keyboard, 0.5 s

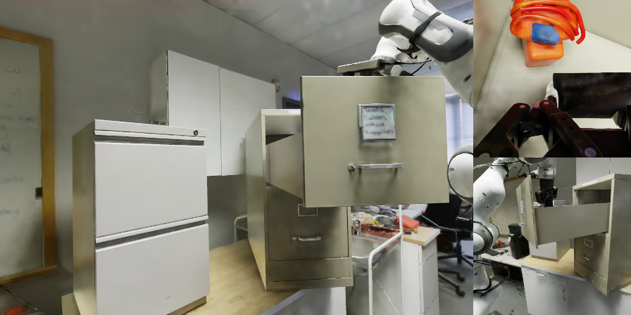R 331 -74 672, -46 88 9, -30 -25 92, 53. Camera 555, 0 -2 100, 100 3 0

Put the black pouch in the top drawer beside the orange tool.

> d5 f45 s28 k8 l9 x41
